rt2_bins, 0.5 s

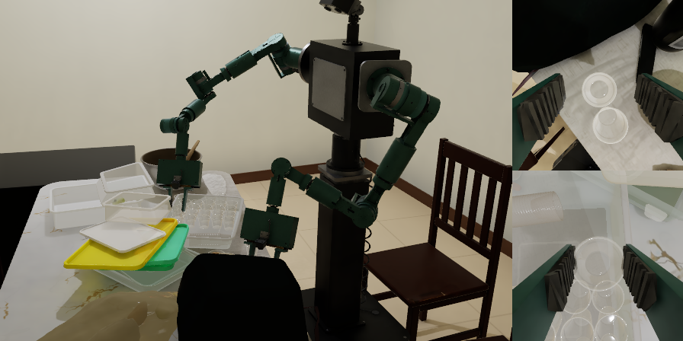R 548 -102 98, 23 45 -86, 89 -46 0, 41. L 413 379 85, 31 31 -90, 70 -72 0, 63. Camera 902 1676 888, -32 -88 -34, -94 34 0

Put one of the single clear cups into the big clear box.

0 129 131 125 128 128 128 130 128 128 125 128 128 128 56
